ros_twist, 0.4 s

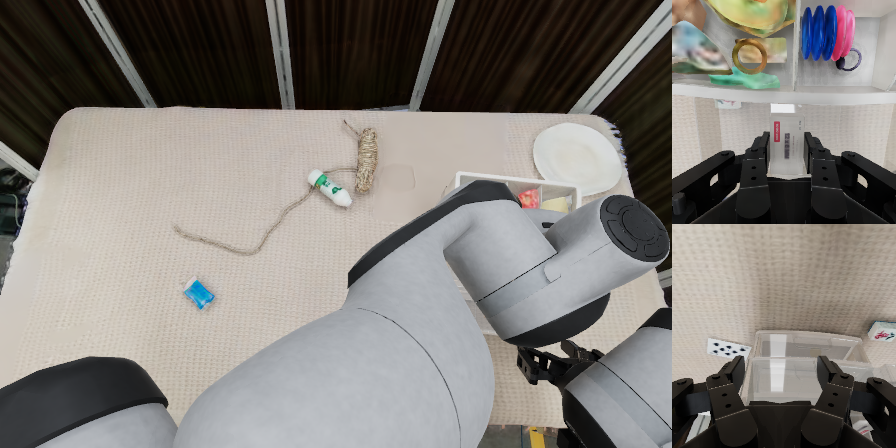R 329 -336 151, 54 6 -84, -10 99 0, 63. L 391 -245 181, -1 1 -100, -1 -100 -1, 28. Camera 234 18 853, 37 2 -93, 9 -100 2

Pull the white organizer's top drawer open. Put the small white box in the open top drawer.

right_twist: {linear: {x: 0.000, y: 0.000, z: 0.000}, angular: {x: 0.00, y: 0.00, z: 0.00}}
right_gripper: {position: 0.023}
left_twist: {linear: {x: -0.002, y: 0.001, z: -0.029}, angular: {x: 0.00, y: 0.00, z: 0.00}}
left_gripper: {position: 0.000}
